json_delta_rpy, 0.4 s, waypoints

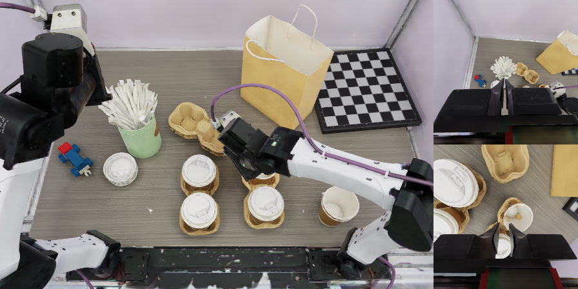R 221 -53 136, 50 17 -85, 57 -80 17, 23. L 259 248 434, 90 3 -44, 6 -100 5, 4. Camera -176 23 951, 49 0 -87, 0 -100 -1

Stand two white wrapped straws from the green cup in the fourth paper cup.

{"right": {"position": {"x": 13.6, "y": -137.2, "z": 28.6}, "rotation": {"roll": 24.4, "pitch": -3.3, "yaw": 2.5}, "grip": 0.28}, "left": {"position": {"x": -23.7, "y": -144.0, "z": -15.5}, "rotation": {"roll": 1.8, "pitch": 2.3, "yaw": -28.9}, "grip": 0.03}}
